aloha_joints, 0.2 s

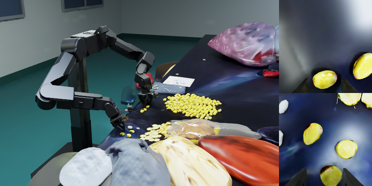R joints -6 58 34 -109 -53 -9 50, 353 -304 38, 42 20 -88, 43 -90 0, 39. L joints 53 -31 -93 108 67 56 -65, 353 103 20, 11 -4 -99, -41 -91 -1, 36. Camera 951 -1663 790, -32 88 -34, 94 35 0
[0.925, -0.538, -1.632, 1.883, 1.173, 0.973, -1.137, 0.36, -0.110, 1.020, 0.601, -1.899, -0.921, -0.160, 0.879, 0.39]

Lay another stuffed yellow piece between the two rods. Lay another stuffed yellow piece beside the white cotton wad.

[0.960, -0.561, -1.614, 1.897, 1.192, 0.964, -1.166, 0.37, -0.181, 0.999, 0.595, -1.963, -0.925, -0.201, 0.967, 0.40]
